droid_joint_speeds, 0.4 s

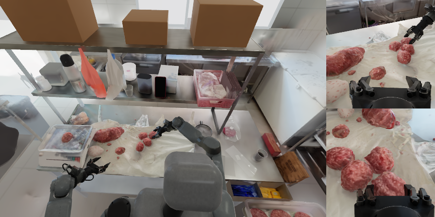R joints 20 80 -72 43 60 -13 -52, 637 159 20, 2 72 -69, 100 -4 0, 63. L joints 133 -48 -113 -123 -53 34 49, 302 439 192, 76 -33 -56, -40 -92 -1, 83. Camera -116 35 1145, 70 2 -72, 5 -100 1

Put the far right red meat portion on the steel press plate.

[0.06, -0.10, 0.02, 0.17, 0.01, -0.08, 0.03, 0.44, 0.00, 0.00, 0.00, 0.00, 0.00, 0.00, 0.00, 0.06]
